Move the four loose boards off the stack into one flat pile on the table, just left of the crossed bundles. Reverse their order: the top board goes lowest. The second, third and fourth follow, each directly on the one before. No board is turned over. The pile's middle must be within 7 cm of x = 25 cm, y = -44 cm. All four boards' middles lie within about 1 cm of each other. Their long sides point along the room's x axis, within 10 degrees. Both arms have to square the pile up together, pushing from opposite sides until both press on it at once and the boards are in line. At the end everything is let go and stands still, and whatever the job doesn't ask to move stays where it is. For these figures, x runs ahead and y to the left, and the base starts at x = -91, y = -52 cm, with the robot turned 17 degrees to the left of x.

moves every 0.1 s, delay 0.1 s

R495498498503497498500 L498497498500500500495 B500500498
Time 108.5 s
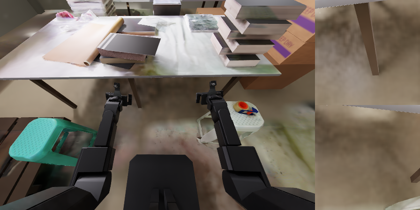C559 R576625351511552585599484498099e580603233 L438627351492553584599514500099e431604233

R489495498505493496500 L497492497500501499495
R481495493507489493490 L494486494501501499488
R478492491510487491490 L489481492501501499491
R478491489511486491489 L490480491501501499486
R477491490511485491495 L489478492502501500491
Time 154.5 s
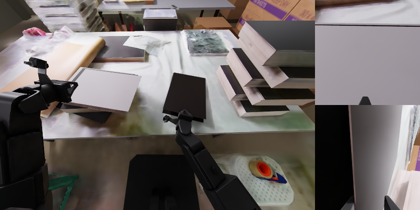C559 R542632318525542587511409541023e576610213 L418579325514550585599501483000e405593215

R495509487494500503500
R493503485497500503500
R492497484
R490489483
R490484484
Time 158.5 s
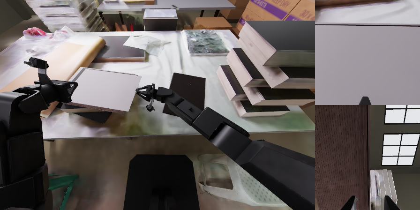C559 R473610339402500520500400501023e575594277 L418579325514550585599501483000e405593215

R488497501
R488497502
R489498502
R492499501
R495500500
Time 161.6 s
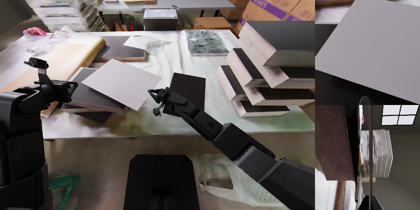C559 R493603334414500551501400501002e592598260 L418579325514550585599501483000e405593215

R534496487501512500499
R537494488501515501499
R530496488501511500499
R531498487501511499499
R536496488501516500499
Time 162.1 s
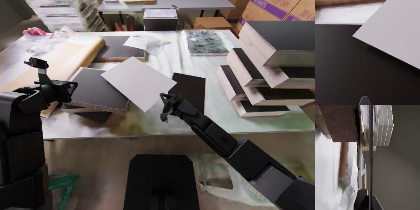C559 R508603330428501569500400502002e600600245 L418579325514550585599501483000e405593215

R527495489501510501499
R524498487500509500499e512498478
R530495491501515500499
R534495487502517499499
R531499485500518500499
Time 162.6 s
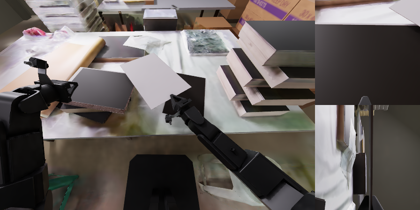C559 R522603327449500586501400501002e603600234 L418579325514550585599501483000e405593215

R528499488499518500499
R525499490499517500499
R519504491497517500499
R515509492495517500499
R513511493494516501499
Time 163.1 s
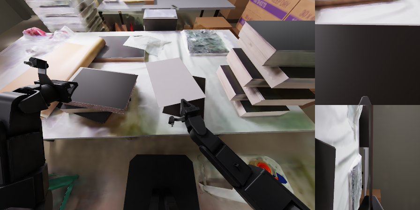C559 R535607323480506598498400506002e601602222 L418579325514550585599501483000e405593215

R512511494494514500499
R508506495496509500499
R506504496497509501499
R508506496497510501499
R505507496497509501499
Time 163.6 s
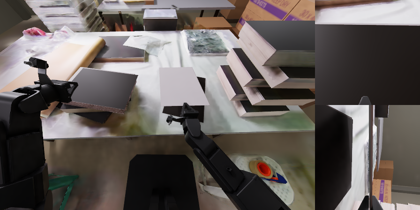C559 R540613321501515599500401515002e593606217 L418579325514550585599501483000e405593215

R506509496496508500499
R506509497496509500499
R506510496496510500499
R505511496496511501499
R505509496497508500499
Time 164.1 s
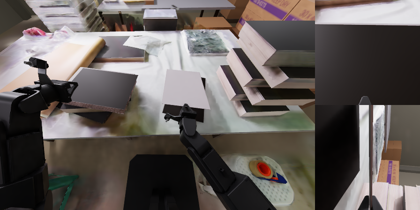C559 R541615321516520597504402520002e585608216 L418579325514550585599501483000e405593215

R504508497498507500499
R505506496499508499499
R503505497499505500499
R501504497
R504504497
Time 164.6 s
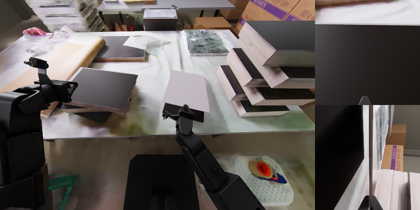C559 R541616321526522594507402521002e579610215 L418579325514550585599501483000e405593215

R504504497
R504504497
R503503497
R502502498
R502501500
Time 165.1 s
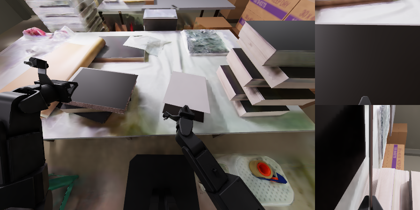C559 R542617320527523594507403521002e579610214 L418579325514550585599501483000e405593215

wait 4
R500505501
R501509503
R501512502
R501510502
R499511500496500500514
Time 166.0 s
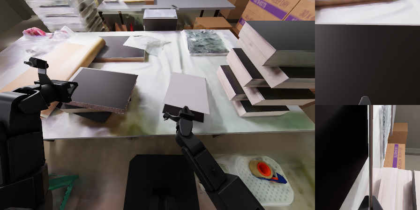C559 R542620320527522594508403521002e579610214 L418579325514550585599501483000e405593215

R499514498493500501511
R499520495490500503520
R497525493488500504512
R494526490486500505506
R493528488485500505500
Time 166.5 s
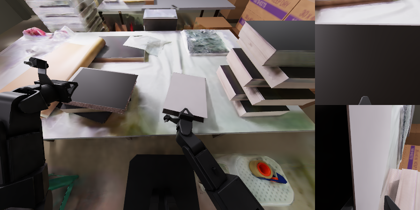C559 R543629318526537589510407536023e578610213 L418579325514550585599501483000e405593215

R493517488491501504500
R494508488494501503500
R493504484496500503500
R493497483
R492489483
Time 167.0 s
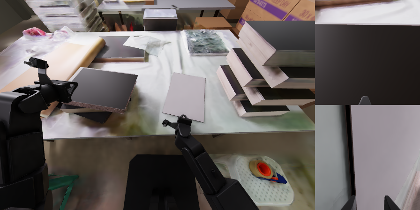C559 R541637312525551583513414549023e576609210 L418579325514550585599501483000e405593215

R491484485
R490480492503495501500
R491481497504491501500
R491478501506485500500
R495477501507482498500
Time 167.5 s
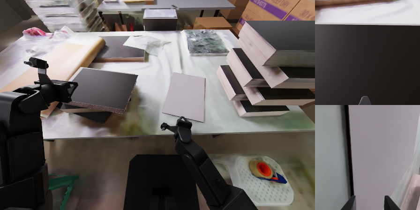C559 R537631308517549586512413547023e578608206 L418579325514550585599501483000e405593215

R491476504508481498500
R485476508508481500500
R481475513509480501500
R480475515509481501500
R478479515508481500500
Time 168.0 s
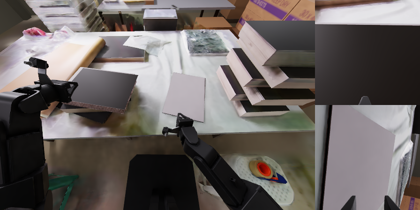C559 R531623310487539591496408539023e593605213 L418579325514550585599501483000e405593215

R475481515507481501500e519494536
R474485517507481502500
R473489518507480502500
R472496518505482501500
R471498518504482501500
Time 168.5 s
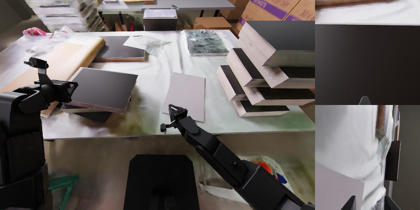C559 R517613318454525586490403523023e600603229 L418579325514550585599501483000e405593215

R471498519504482502500
R471499521504483502500
R482503514502490500500
R480504514502490501500
R468500513502484504500
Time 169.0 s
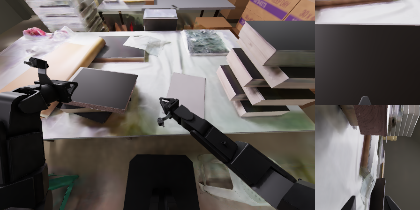C559 R505611326432516571489401512023e599601245 L418579325514550585599501483000e405593215

R474500515501490502500
R476497517502490502500
R468500513502484504500
R475503514501490502500
R474501516501490503500
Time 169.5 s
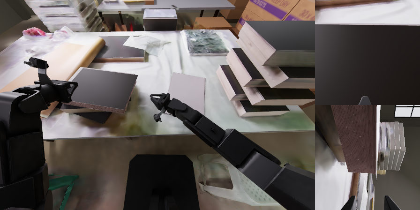C559 R492610332416509553492400505023e593599257 L418579325514550585599501483000e405593215

R468501512501485504500
R475505514500490502500
R474499515501489503500
R470503512500485504500
R475505513499491502500
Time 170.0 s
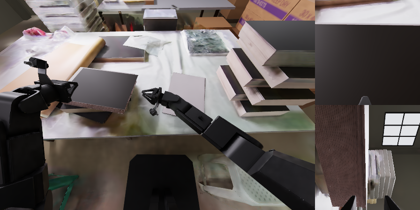C559 R481609336405500532500400500023e583597269 L418579325514550585599501483000e405593215

R476502512499495500500
R478503507499494499500
R477504508499494499500
R478496507500495501500
R483499506500496500500
